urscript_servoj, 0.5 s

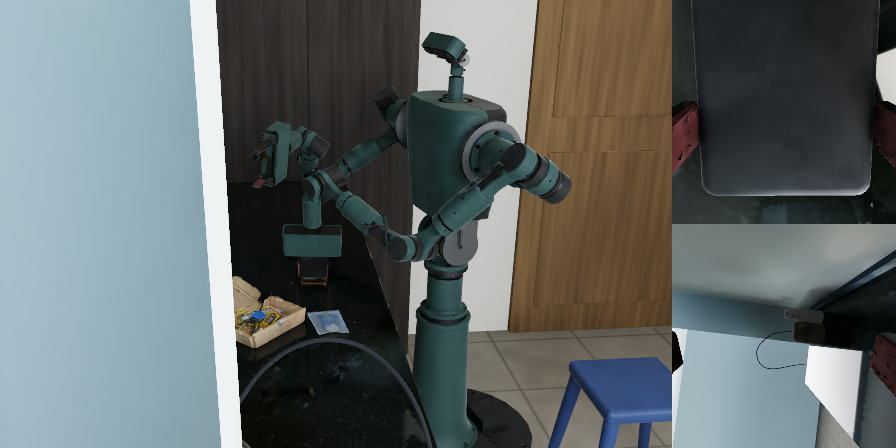R joints 147 -80 35 102 25 -41 -69, 524 -40 341, 62 78 -7, 6 -14 -99, 86. L joints -124 -118 148 -70 -28 97 42, 379 -54 29, -10 -28 -95, -93 36 -1, 76. Camera 945 1678 831, -32 -88 -34, -94 34 0
servoj([2.5711, -1.4009, 0.6150, 1.7793, 0.4296, -0.7146, -1.1956]) # right
rq_move(0) # right
servoj([-2.1677, -2.0661, 2.5790, -1.2288, -0.4946, 1.7003, 0.7246]) # left
rq_move(31) # left

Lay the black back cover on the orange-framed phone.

servoj([-2.1377, -2.0870, 2.5499, -1.2238, -0.4450, 1.7115, 0.7504]) # left
rq_move(47) # left
